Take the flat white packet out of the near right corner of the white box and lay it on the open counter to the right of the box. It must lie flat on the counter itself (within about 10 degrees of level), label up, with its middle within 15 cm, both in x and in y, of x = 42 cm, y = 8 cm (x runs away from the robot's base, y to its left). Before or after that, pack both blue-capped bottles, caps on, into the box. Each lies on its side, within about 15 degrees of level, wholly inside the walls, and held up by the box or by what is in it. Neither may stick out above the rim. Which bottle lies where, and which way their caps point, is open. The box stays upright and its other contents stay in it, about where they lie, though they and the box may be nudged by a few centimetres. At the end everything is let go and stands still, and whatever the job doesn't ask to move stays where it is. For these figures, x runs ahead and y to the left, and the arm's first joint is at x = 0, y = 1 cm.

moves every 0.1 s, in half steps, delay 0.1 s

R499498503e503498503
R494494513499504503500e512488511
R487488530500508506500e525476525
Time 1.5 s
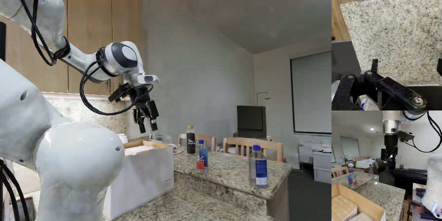C499 R479519403523597495443518581089e413449298

R477480550497514511500e542460545
R467474572497520516500e563446568
R458470590492524521500e581436591
R451470607490530527500e599432615
R447474621487534530500e613434637
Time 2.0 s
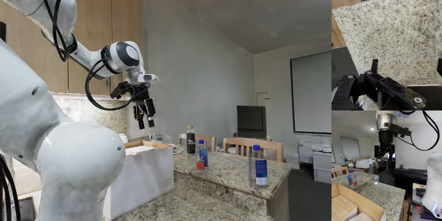C499 R475516413517598494450514585089e420444305

R447478631483538531500e624442657
R448486642479542532500e634456675
R450496647475544533500e639474690
R453506650472548535500e640496700
R457518649469550533500e638518705
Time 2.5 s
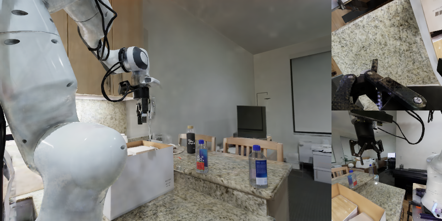C499 R467514435499599486468513594089e439436328

R463530647466550532500e632542707
R468542639463550529500e622566702
R473550629460550526500e613586694
R476556620459550524500e602602681
R481560607461548521500e590614664
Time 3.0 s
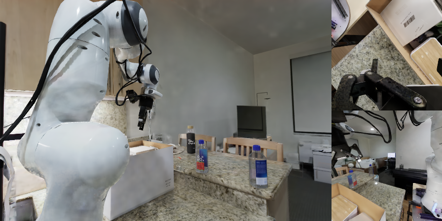C499 R460522459478593472494528596089e459442360

R483564594462544519500e576618646
R482562580465540516500e561618627
R483558564466536513500e546612607
R485546551472530511500e535602587
R487534538476524510500e525584568
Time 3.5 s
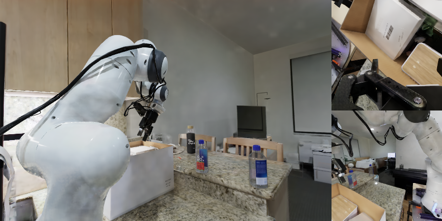C499 R459537473461584462515547587089e471459383

R490516527483516506500e516562547
R490500516487510504500e510542530
R492490509492506503500
R495484504494504502500
R496486499494504502500
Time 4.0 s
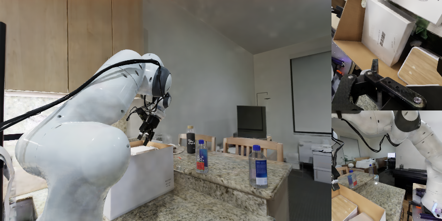C499 R458542477456580459520553582089e474468390

R495488497494502502500
R494490496494502502500
R495494497
R497496499
hold
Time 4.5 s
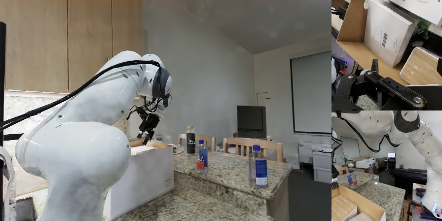C499 R457540477456579458520555581089e474469390

hold
hold
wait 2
R494508496
R491518491
R479542480
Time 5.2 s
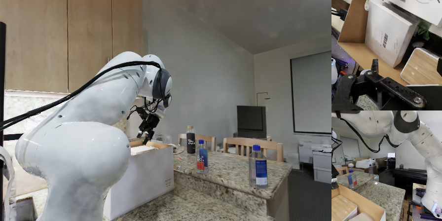C499 R457540477455578458520555581089e474469391

R467566469
R471564470
R468568460
R468566454
R471564451505498496500
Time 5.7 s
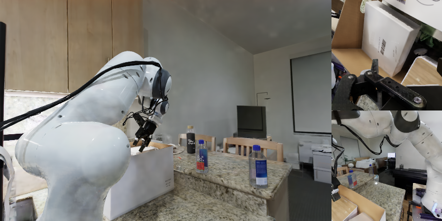C499 R451551475454577456520557580089e474469390

R469568445505498496500
R468570443507498496500
R479554450508498497500
R481552449508496497500
R481552449508496497500
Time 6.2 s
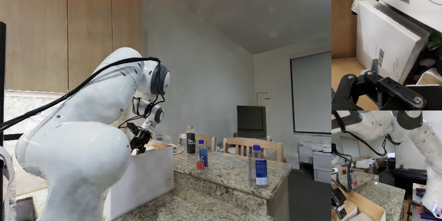C499 R444563469454577455520558579089e472466389

R482550451508496497500
R482548453508496497500
R487536460508496499500
R493528466508496499500
R500514475510498499500
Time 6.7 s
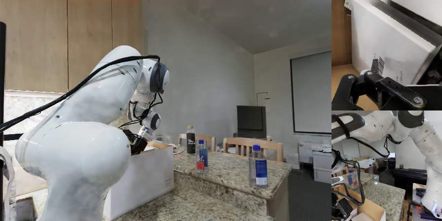C499 R439572463454577455520558579089e472464388

R506506479509498497500
R507500483509496497460
R510498484508496497460
R510500484508496497460
R510502484508496497460
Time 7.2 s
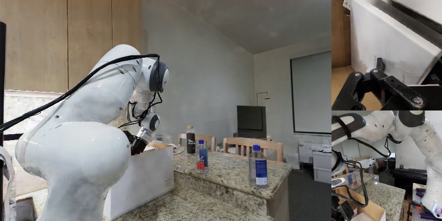C499 R438572463454577456520558579073e471463387

R507506483506498498460
R503516484504498499460
R501520485502498499460
R501520485500498500460
R502522487498498501460
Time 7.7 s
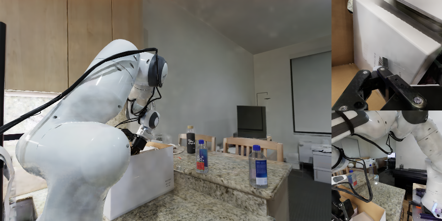C499 R439570462455579459521554581062e470460384

R502522487
R503522489
R503522489
R503522489
R503522489
R503522489
R503514489
R503506491
R503492491498494501490
R504476492498494501490
R505456496498492501490
R508440499496490501490
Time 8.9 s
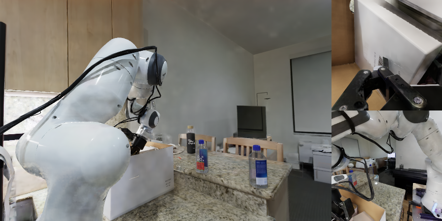C499 R439569462455580459520553582060e470459383

R510420505496488501460
R511406509494486500460
R513384515494486500460
R512368517494486500460
R511354520494488500460
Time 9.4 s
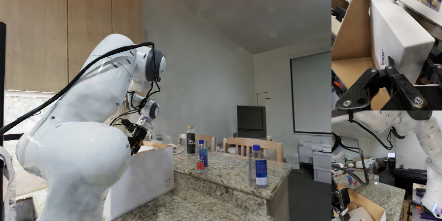C499 R440555463457580457516553583043e469457381

R512344523494490500460
R513362521493492498461
R510384518492496496461
R508428510492498496461
R508460504491500497490
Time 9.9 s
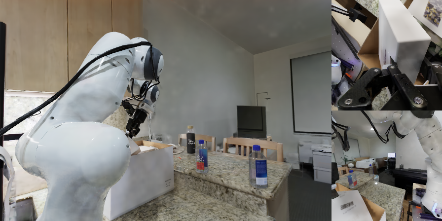C499 R441532467459580457510551585040e467456380

R506482500489500497490
R508490497489500497490
R508490497489500497490
R506490500491500497490
R505490503492500496490
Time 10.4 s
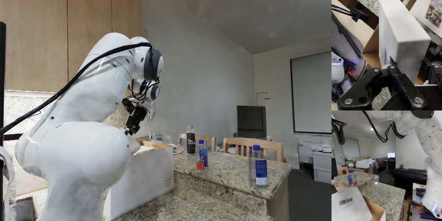C499 R441529467459580455510553584039e467456381

R504488507
R505486509
R504486507
R503490503
R500496500
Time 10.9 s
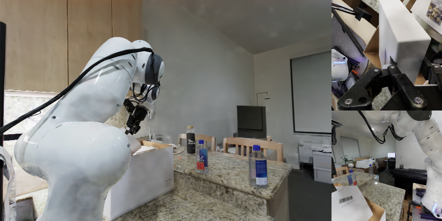C499 R442528467460579453511555583039e468458383

hold
hold
hold
hold
hold
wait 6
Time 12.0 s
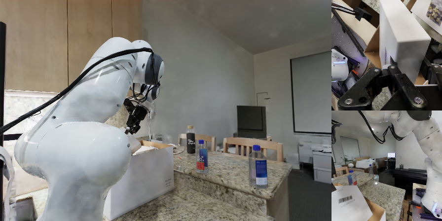C499 R442528467460579453511555583039e468458383

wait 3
R503486501501502496490
R504474501501504491490
R508444499499506477490
R509416497498508467490
R517398488494514462490
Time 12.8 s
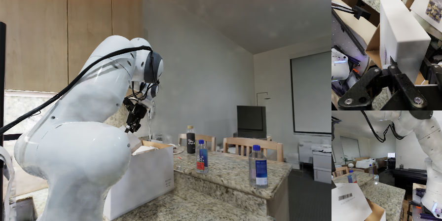C499 R443525467464581454516554582039e467457382

R525394481492518463490
R546416466489528474490
R563440454488534483490
R553468461489528493490
R553486451488530502490
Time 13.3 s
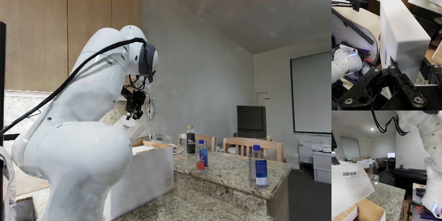C499 R449509462475586455537552577039e463452377

R549498439486534509490
R546502436487534511490
R553502430487536513490
R553502430490538514490
R546502436492536513490
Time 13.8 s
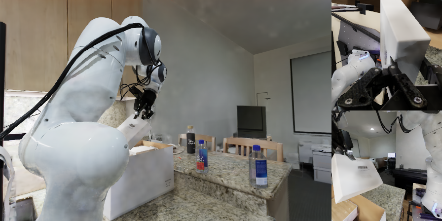C499 R460509453464581454550558564039e466448370

R546504436494538513490
R549506437493540511490
R542506444493538511490
R542514444494538513490
R543522446494540513490
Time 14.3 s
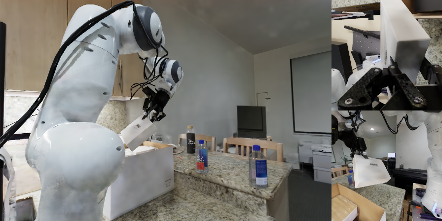C499 R472510440450576458559565548039e467443361

R535524455496536512490
R534534457496536512490
R535542459496538512490
R530542465496534512490
R528550465496534514490
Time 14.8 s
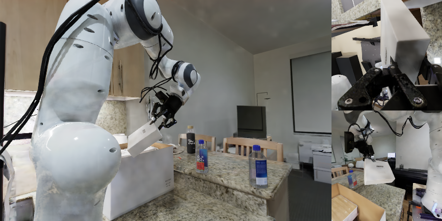C499 R481517430438570466563571531038e468441355

R528558470496534514490
R527562472496534514490
R525568475498532513490
R525570479498530513490
R525574481498530513490
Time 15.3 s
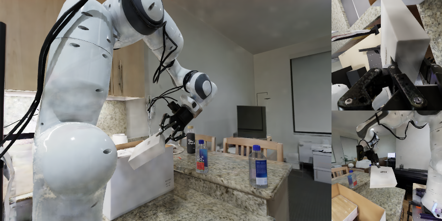C499 R488529421428565476563576515038e471441352

R518558492500522513490
R521560493501522515490
R523566494501522515490
R529574492501526515490
R526562496503520514490
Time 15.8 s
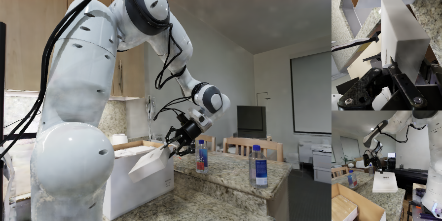C499 R492542416421560485560580503038e475442352

R528564495503522514490
R528568495503522514490
R531576492503524514490
R526562496502520512490
R525566498502518512490
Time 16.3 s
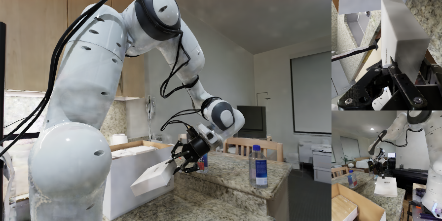C499 R497556411417555495555583492038e482445354

R525572500503518509490
R525580500503518509490
R522590503503514509490
R517596507505510509490
R513592513506506506490
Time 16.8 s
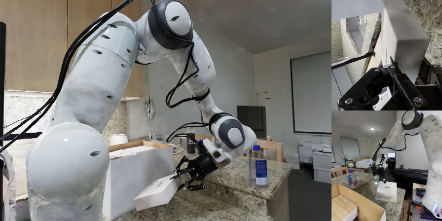C499 R500570407414552502551585485038e490451356

R511592515506504506490
R512594517506502504490
R513576521506502504490
R516568522506502504490
R516564524508502504490
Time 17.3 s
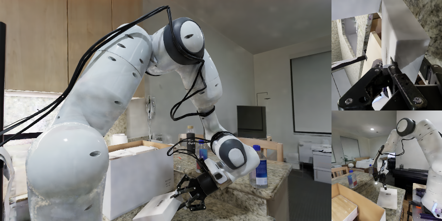C499 R499586406414550503549586483038e497458361

R516554524507500502490
R515544525507500502490
R515540525505500503490
R516540524505500503490
R516542522507500502514
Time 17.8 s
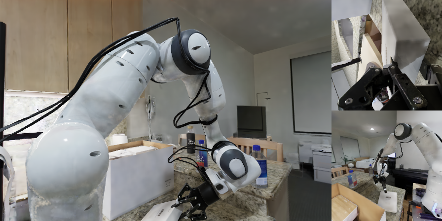C499 R500595406414550504549586483038e501463363

R516546522507500502506
R515546520507500502515
R515548518505500503511
R515540518505500503513
R515534518505500503505
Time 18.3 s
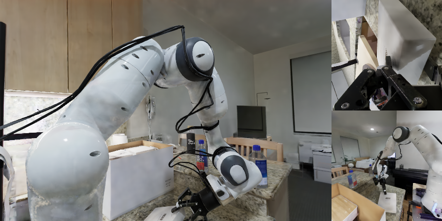C499 R501600406413550504549586484053e504467365

R518524517
R524518515
R535512511
R546510506
R553500501508502497500
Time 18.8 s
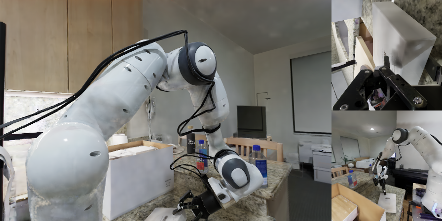C499 R502602407414550505549586484058e505469365

R554492499507506496500
R548468499511512488509
R540446499515520480509
R531420504515518470514
R520402504513514462506
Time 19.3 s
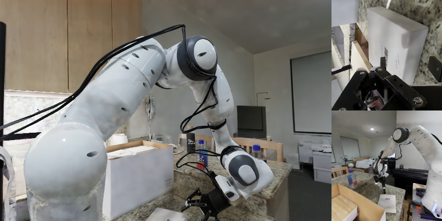C499 R511599406418556512553583483068e504465362

R511386507507502458511
R506378511502492455506
R504376511495484453512
R503378509492480452508
R504400507492482458509
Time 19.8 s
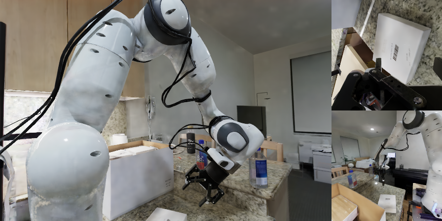C499 R515579408434574513573567487083e486448353

R503420503493486466500
R504454499495494478500
R504482499496498489500
R504500501498500494500
R505506503
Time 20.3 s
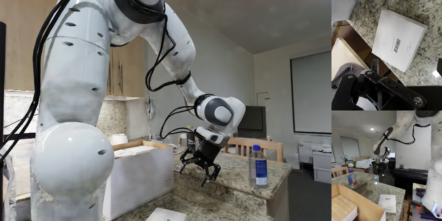C499 R515566408446584507584554491088e472439347

R508506504
R508504506
R506502506
R504502507
R504502505
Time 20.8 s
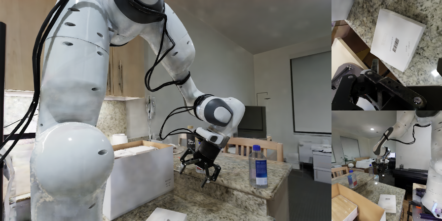C499 R515567408447585506584553491088e472439346

R504502505
R505500503
R505500503
R505500503
R503500503
hold
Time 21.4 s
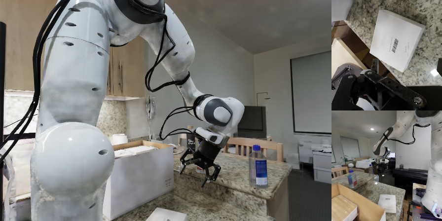C499 R515567409448585506585553491088e472439347

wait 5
R499498498e500500500
R503500501504496499500e500500500
R508504506507492496500e500500500
R516508511512488492500e501500502
R525514517518482485500e499500503
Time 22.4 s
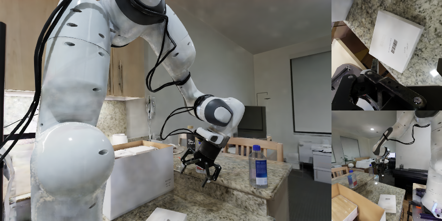C499 R516567409448585506585552492088e473440347

R533520523523476482500e499502504
R539524527526472477500e500502506
R543526528529468473500e500502506
R548526530532464470500e500502506
R552524529534460468500e499502504
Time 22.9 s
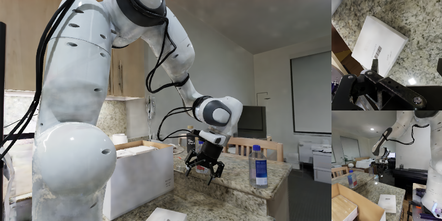C499 R523570414458590510591541511088e473440348

R554522530535456465500e497500505
R556520530535452461500e497500505
R559518531534450457500e496500506
R560514529531448454500e496500506
R563510525529446453500e496500506
